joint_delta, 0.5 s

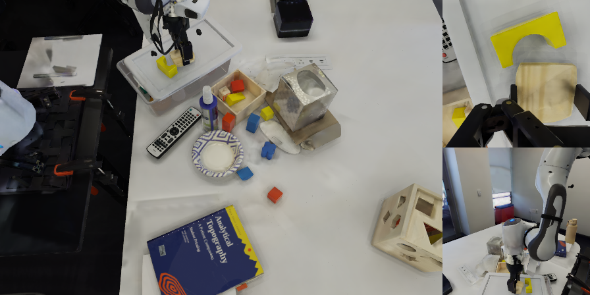R joints 16 34 12 -133 -25 165 27, 416 256 131, -3 0 -100, -35 94 0, 64. Camera 493 -391 783, 3 44 -90, 100 -8 -1

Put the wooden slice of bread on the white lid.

R503519494521476509515460
